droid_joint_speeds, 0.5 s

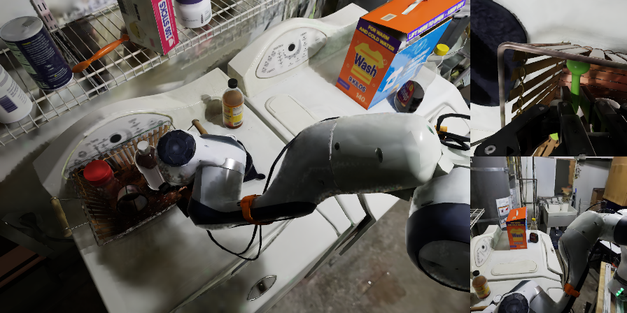R joints 36 45 22 -87 -42 141 40, 489 607 60, 33 12 -94, -62 78 -12, 12. Camera 70 474 813, 55 -2 -84, -5 -100 -1

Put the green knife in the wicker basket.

[0.02, -0.01, -0.03, 0.00, 0.03, 0.01, -0.01, 1.00]
